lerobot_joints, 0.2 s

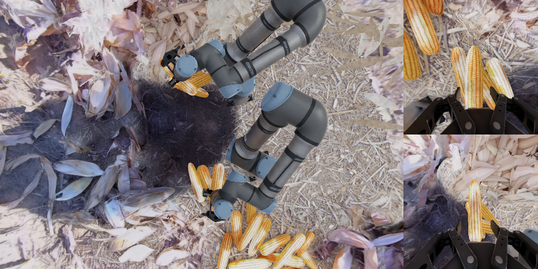R joints -74 -51 -133 -83 79 75, 281 -321 213, 11 -18 -98, -86 -51 0, 78. L joints -44 -60 -147 -66 86 -18, 264 264 86, 2 -8 -100, 90 -44 5, 78. Camera 282 29 1469, -2 -5 -100, -96 27 1
{"right_j1.pos": -73.6, "right_j2.pos": -51.0, "right_j3.pos": -133.3, "right_j4.pos": -82.6, "right_j5.pos": 78.7, "right_j6.pos": 75.3, "right_grip.pos": 89, "left_j1.pos": -44.3, "left_j2.pos": -59.7, "left_j3.pos": -147.2, "left_j4.pos": -66.0, "left_j5.pos": 86.1, "left_j6.pos": -18.1, "left_grip.pos": 89}

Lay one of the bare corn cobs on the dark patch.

{"right_j1.pos": -73.6, "right_j2.pos": -51.0, "right_j3.pos": -133.3, "right_j4.pos": -82.6, "right_j5.pos": 78.7, "right_j6.pos": 75.3, "right_grip.pos": 88, "left_j1.pos": -44.6, "left_j2.pos": -61.5, "left_j3.pos": -148.9, "left_j4.pos": -62.6, "left_j5.pos": 86.0, "left_j6.pos": -18.4, "left_grip.pos": 88}
